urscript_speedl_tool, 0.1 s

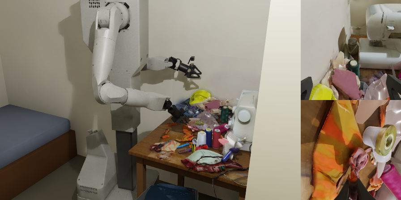R 236 828 1825, 65 73 18, 71 -68 20, 9. L 342 565 2064, 90 35 -26, -28 2 -96, 90. Base. Camera 894, 0 34 94, 100 0 0

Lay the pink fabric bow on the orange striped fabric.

speedl(in_tool([-0.016, -0.129, 0.031, 0.09, -0.04, 0.01]), a=5) # right
rq_move(255) # right
speedl(in_tool([0.000, 0.000, 0.000, 0.00, 0.00, 0.00]), a=5) # left
rq_move(2) # left
set_base([0.000, 0.000, 0.00])
